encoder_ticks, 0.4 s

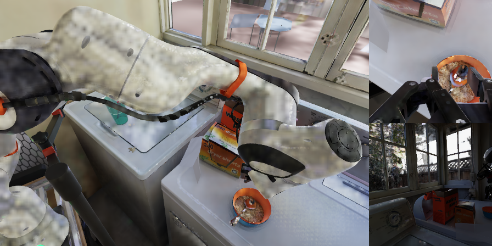R joints -19 30 -18 -91 33 110 89, 597 -295 147, 13 37 -92, 67 -72 -19, 40. Camera 235 -459 685, 41 62 -67, 83 -56 0
1828,2384,1846,1014,2419,3300,3063,40

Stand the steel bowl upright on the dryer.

1902,2240,1859,822,2376,3398,3024,40
